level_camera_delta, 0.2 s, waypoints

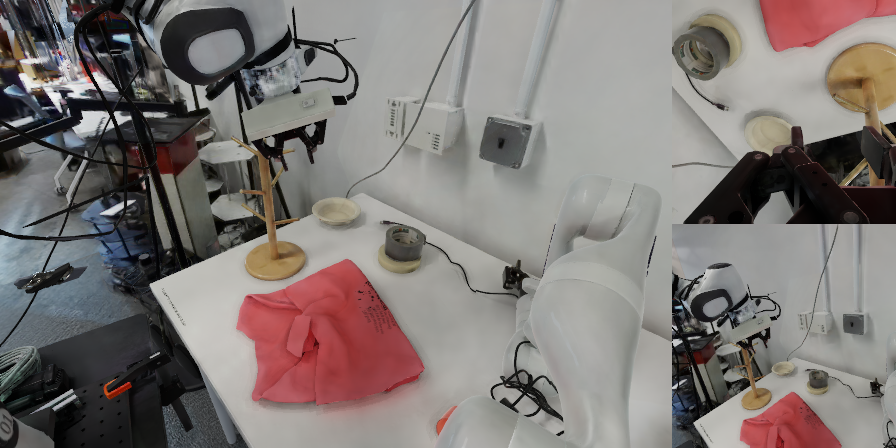R -74 258 638, 13 92 37, -96 21 -19, 47. Camera 598, 0 53 84, 100 0 0

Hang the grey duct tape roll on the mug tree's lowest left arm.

R540530520500506501501
